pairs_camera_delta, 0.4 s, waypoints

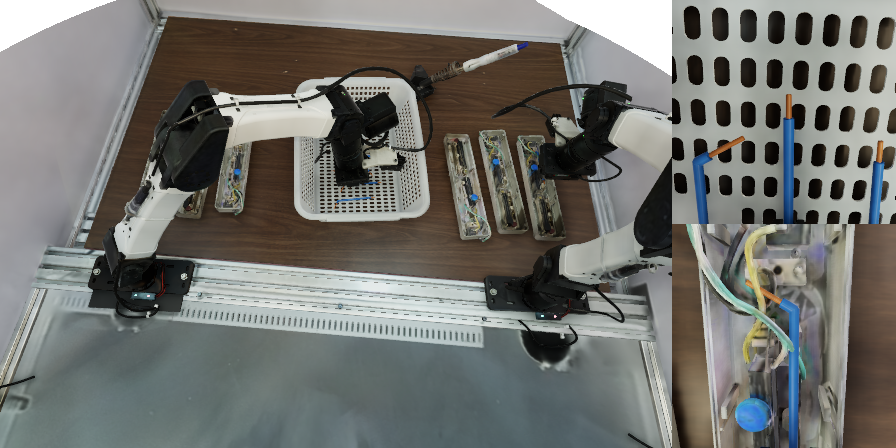R 464 -111 855, 0 21 98, 100 3 0, 14. L 41 -96 864, 15 39 91, 8 91 -41, 3. Camera 776, 1 -40 -92

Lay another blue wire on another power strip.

R: position x=-32 y=-35 z=-37 rotation rx=+1.2 ry=-2.0 rz=-7.5 grip=-1 | L: position x=-24 y=-34 z=-80 rotation rx=+0.7 ry=-2.7 rz=-9.7 grip=-3
